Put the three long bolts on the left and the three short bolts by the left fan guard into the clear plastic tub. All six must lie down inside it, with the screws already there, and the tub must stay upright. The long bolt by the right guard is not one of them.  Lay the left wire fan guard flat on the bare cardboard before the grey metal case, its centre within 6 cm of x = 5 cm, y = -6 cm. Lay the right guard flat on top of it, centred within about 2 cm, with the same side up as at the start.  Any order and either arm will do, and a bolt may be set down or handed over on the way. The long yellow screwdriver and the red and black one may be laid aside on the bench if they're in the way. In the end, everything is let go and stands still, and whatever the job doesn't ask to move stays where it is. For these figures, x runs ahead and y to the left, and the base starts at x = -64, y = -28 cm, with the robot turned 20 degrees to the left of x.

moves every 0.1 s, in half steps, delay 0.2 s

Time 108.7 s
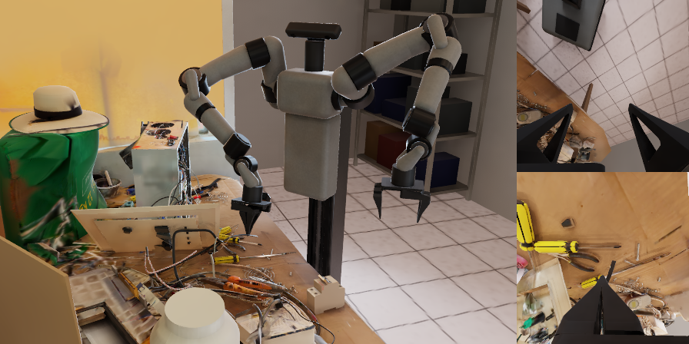C520 R493661564490595471592498462000e450568642 L589637541500600500597500474089e617525587

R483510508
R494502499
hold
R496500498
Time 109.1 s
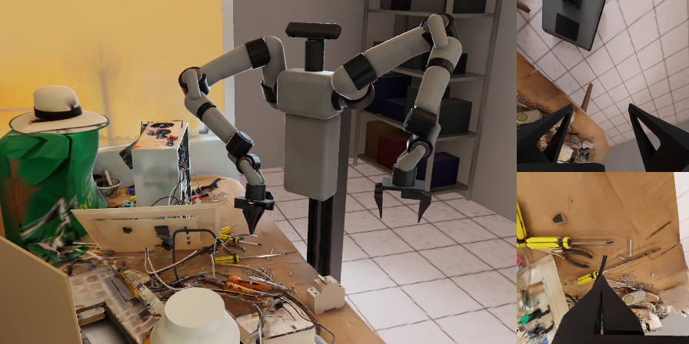C520 R494662570491596473593499463000e450567642 L590637541500600500597500474089e617525587

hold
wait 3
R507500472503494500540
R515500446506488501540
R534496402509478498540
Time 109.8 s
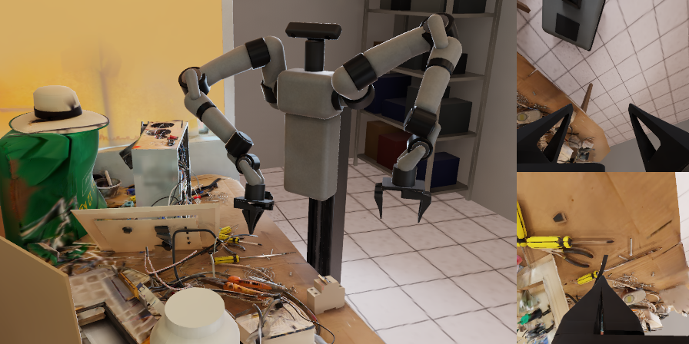C520 R493663569490596474593500464008e451568638 L590637541500600500597500474089e617525587

R551498384514470495540
R547514380511476494540
R546534395511478494535
R531556432508486497519
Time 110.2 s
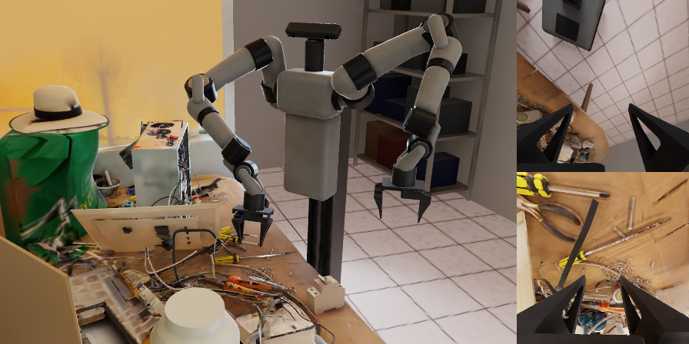C520 R495661546494598479598501478071e460572624 L590637541500600500597500474089e617525587

R521558452503494498507
R519536478
R515514494
R514500499
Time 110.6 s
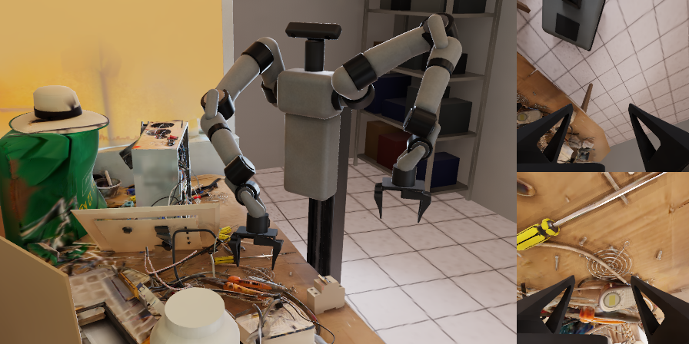C520 R497672536495598483599502483089e470579612 L590637541500600500597500474089e617525587

R513500498
R512500499
R512500499
R507500500
